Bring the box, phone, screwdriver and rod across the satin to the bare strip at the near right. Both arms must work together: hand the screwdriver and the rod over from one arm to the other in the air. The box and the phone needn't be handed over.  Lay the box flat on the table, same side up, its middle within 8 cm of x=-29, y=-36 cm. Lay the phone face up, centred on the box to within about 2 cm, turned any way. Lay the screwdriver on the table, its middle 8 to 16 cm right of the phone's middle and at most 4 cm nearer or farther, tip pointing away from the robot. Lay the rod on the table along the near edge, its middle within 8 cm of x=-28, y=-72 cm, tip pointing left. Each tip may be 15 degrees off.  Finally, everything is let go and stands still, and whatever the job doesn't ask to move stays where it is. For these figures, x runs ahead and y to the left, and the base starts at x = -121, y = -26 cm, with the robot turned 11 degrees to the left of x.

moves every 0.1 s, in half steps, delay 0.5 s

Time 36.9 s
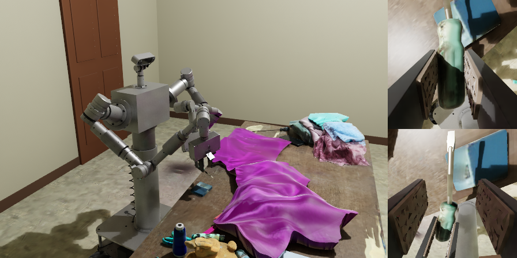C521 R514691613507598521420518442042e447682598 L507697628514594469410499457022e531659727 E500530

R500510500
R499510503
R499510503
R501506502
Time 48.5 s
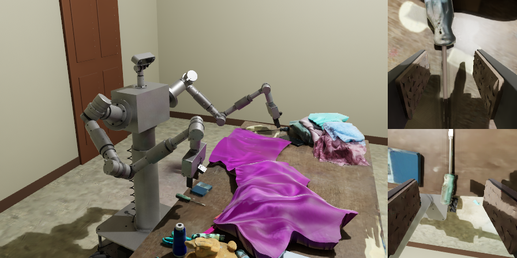C521 R498690577495598522459518410054e430669562 L646710813535594501506499400039e546691812 E500530

L500512500
L498510501
L500510500
L500510500
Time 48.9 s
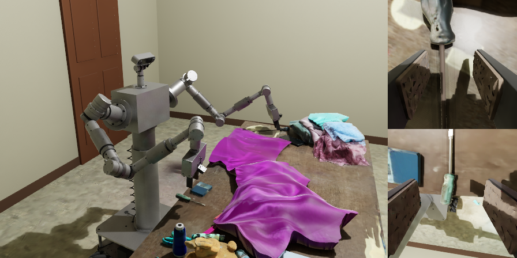C521 R498690577495598522459518410054e430669562 L646713813535594501506499400038e545693812 E500530

L500504500
hold
hold
hold
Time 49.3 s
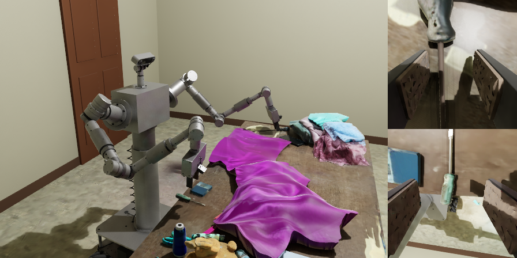C521 R498690577495598522459518410054e430669562 L646715813535594501506499400038e544693812 E500530

L500500500500498500462
L500500500500498500462
L500500500500500500481
L500500500500500500483
L500500500500500500483
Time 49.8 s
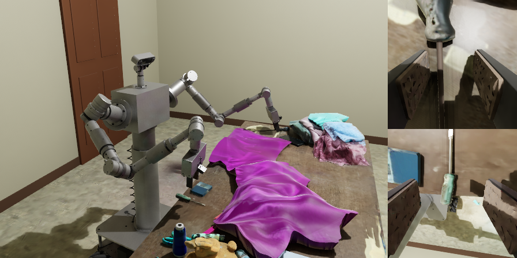C521 R498690577495598522459518410054e430669562 L646716813535594501506499400038e544694812 E500530

L500500500500500500483
hold
hold
hold
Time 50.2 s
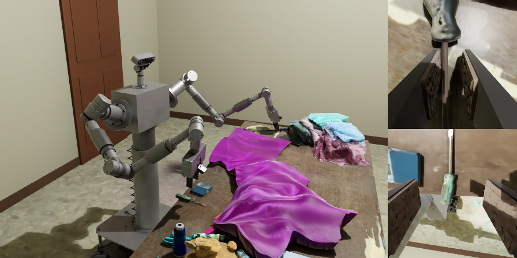C521 R498690577495598522459518410054e430669562 L646716813535594502507499400018e544693812 E500530

hold
L500456500
L499412498
L482410474500506500490
L468418450500510500490
L458432434500512500490
L453438430499514498490
L451444429499514498490
L450442428500514500490
L449440426500516500490
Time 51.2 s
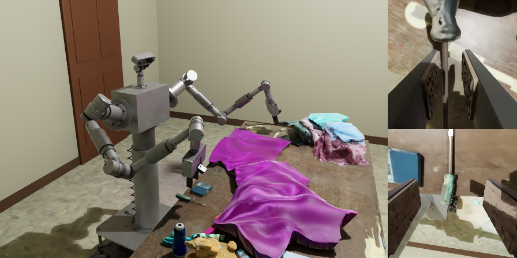C521 R498690577495598522459518410054e430669562 L642702811534594502505500400018e549690811 E500530

L451442429499514498490
L449442426499514498490
L449440426500516500490
L474466460500508500490
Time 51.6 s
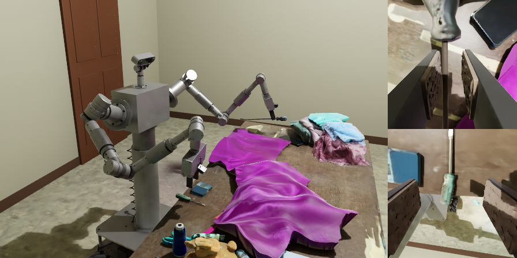C521 R498690577495598522459518410054e430669562 L632689796534594498495500400018e551688804 E500530

L496488486
L496502500
L495502503
L495502503
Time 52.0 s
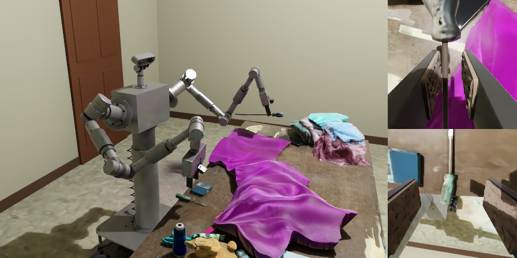C521 R498690577495598522459518410054e430669562 L621677781534594494484500401018e554685796 E500530

L497502502
L497502502
L497502502
L497500488501502502490e501498497
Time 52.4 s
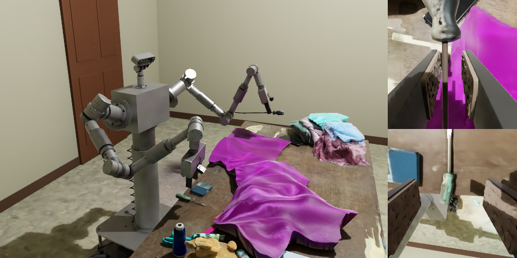C521 R497690577495598522459518411054e429669562 L621672775536593492480499402018e556683791 E500530

L498498447500510500490e501496483
L499496391498518497490e502492464
L493494334495524496490e502486445
L479490286494536494490e503480431
L451490250494542494490e500474418
L416494231495544496490e495468410
L377496215495548496490e490462401
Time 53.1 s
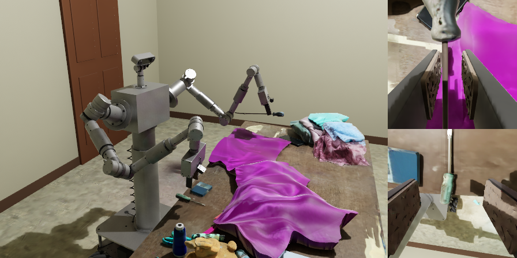C521 R498690577495598522459518411054e429669562 L620673769535593491475500403018e556683789 E500530

L337502222496548498490e483456398
L308514249498544501490e476454400
L280526273501542502490e467450398
L271536308503538501490e461450404
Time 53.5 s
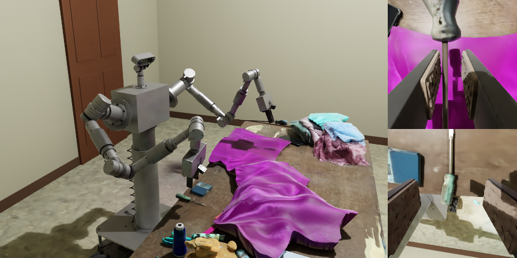C521 R498690577495598522459518410054e430669562 L612672723534592479452498412018e556678775 E500530

L274548348504534500490e458450413
L291556388507526500490e454452423
L316558419509520499490e453456433
L347556443508516498490e457462444
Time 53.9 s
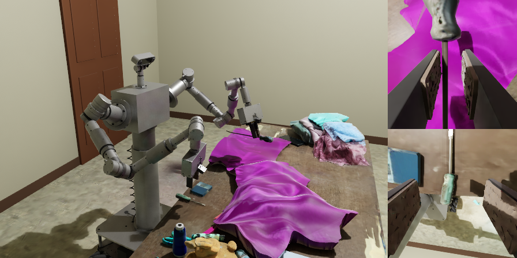C521 R498690577495598522459518410054e430669562 L577675666525591467426496433018e552669754 E500530

L380550463506512499490e463470457
L415538479503508498490e473480470
L454520490e484488484
L484506496e493494492
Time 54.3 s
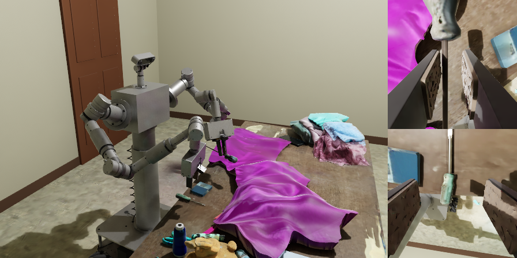C521 R498690577495598522459518411054e429669562 L531686636516593467413497451018e543660737 E500530

hold
hold
hold
hold
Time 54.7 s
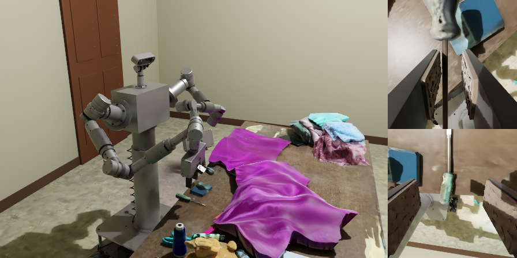C521 R497690577495598522459518411054e429669562 L508696628514594469409500458018e536654728 E500530

R508500509500504500500e510504508
R527498533497514499500e529512532
R547494565496526498500e551524561
R559490590498536497500e565528584
R562486605500540496500e568528601
R554482608501542497500e564524609
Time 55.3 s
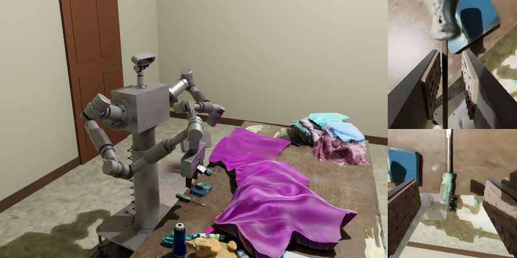C521 R497690577495598522458518411054e430670563 L506697628514594469409500458018e536654727 E500530

R543482602504542500500e554518605
R528486581505534501500e537512585
R516490553503520501500e523506557
R506496522500506500500e509502523
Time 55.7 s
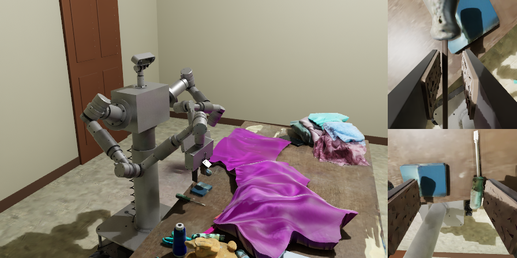C521 R507689591501598520438516423054e439674576 L506697628514594469409500458018e536654727 E500530

R501500506
hold
hold
hold
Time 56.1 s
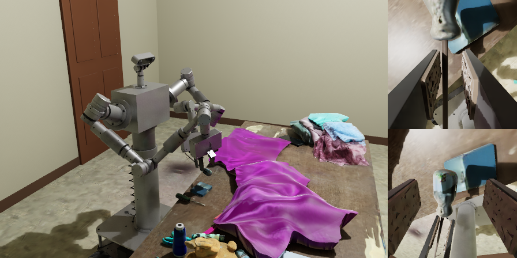C521 R515685609507598521420518443054e449678594 L507697628514594469409500458018e536654727 E500530

R500516507502502499500
R497530514502504499500
R496522512
R498520508
R500522507500502500500
R498520508
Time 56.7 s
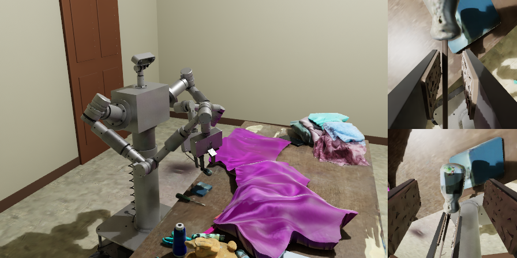C521 R516685612508598521419518444054e450678597 L507697628514594469409500458018e536654727 E500530

R500514507
R500512504
R501512502
R501512502e493504492
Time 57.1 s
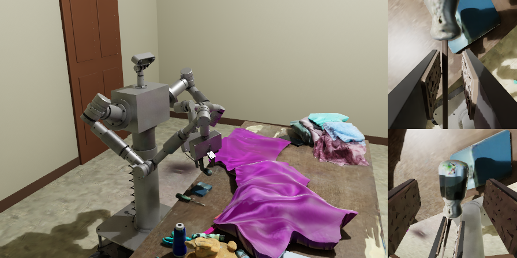C521 R516690614508597521418519446054e448681599 L507697628514594469409500458018e536654728 E500530

R500510504e494502490
R499510503
R501510502
R501506502
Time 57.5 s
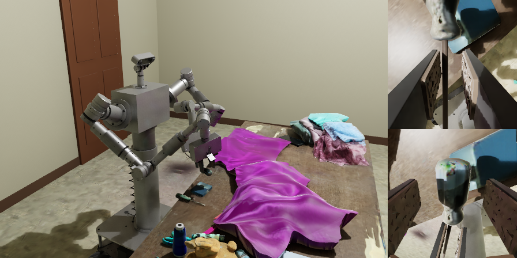C521 R516693615508597521418519447054e447683600 L507697628514594469409500458018e536654728 E500530

hold
hold
hold
R500500500500502500460
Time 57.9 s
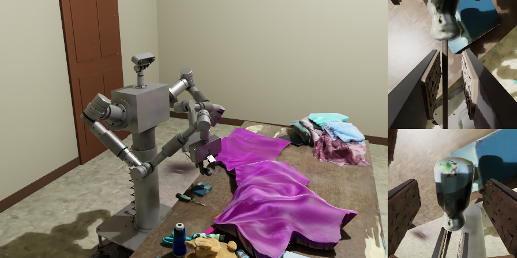C521 R516695615508597521418519447054e445684599 L507697628514594469409500458018e535654728 E500530

R499500498500502500460
R500500500500500500478
R500500500501502502489
R500500500500502500490
R500500500500500500490
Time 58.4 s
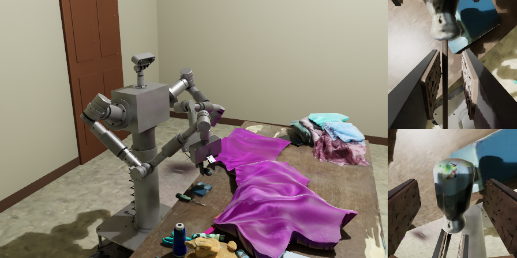C521 R516696615508597521417519447045e445685599 L507697628514594469409500458018e536654728 E500530

hold
hold
hold
hold
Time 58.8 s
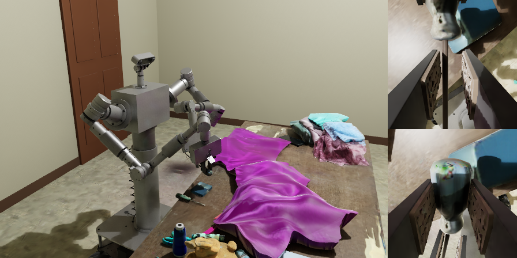C521 R516696615508597521418518446026e445685599 L507697628515594469409500457018e536654728 E500530

hold
hold
L500500500500500500528
L500500500501500502528
L500500500500500500517
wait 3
L496462509
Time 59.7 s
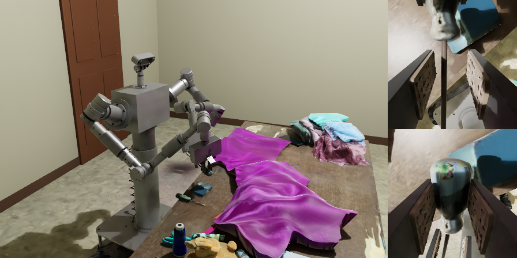C521 R516696615508597521417518448026e445685599 L507697628514594469410500457036e536654727 E500530

L491424517
L509414527500494500500
L528426535500488500500
L548436541497482499500
L558444547497478499500
L564448548498478501500
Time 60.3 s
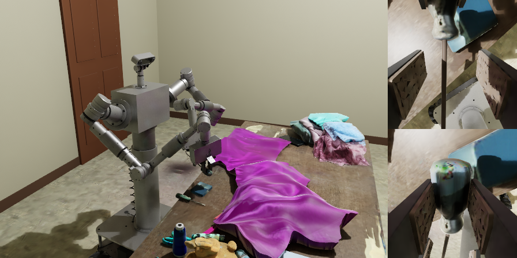C521 R516696615508597521417518448026e445685599 L506692629514594469409500457045e536652727 E500530

L564448548497478502500
L564448548496476500500
L561450547497476499500
L535470528500486500500
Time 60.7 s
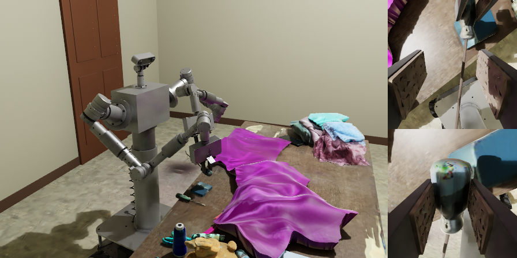C521 R515696615508597521417518448026e445685599 L513675637518593469414500449045e541646728 E500530

L510490505
hold
hold
hold
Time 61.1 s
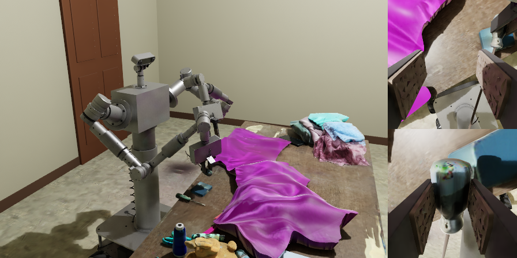C521 R515696615508597521417518448026e445685599 L526665647523593471424498435045e548644733 E500530

R499504471503508501490e492502486
R488516391507528503490e468504451
R462526292512552504490e436506408
R423528215514570503490e402500379
